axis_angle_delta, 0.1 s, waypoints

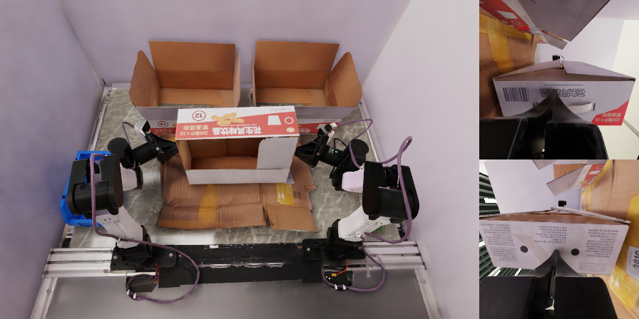R 282 -182 187, 48 88 1, -2 2 -100, 0. L 318 186 175, 53 -85 1, 2 2 100, 0. Camera -191 45 943, 50 -6 -86, -5 -100 4

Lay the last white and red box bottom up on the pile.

right position: -1.0 0.5 5.0; rotation: -0.06 -0.53 0.84 1.9
left position: -1.0 -0.9 5.0; rotation: 0.05 -0.13 -0.99 3.0
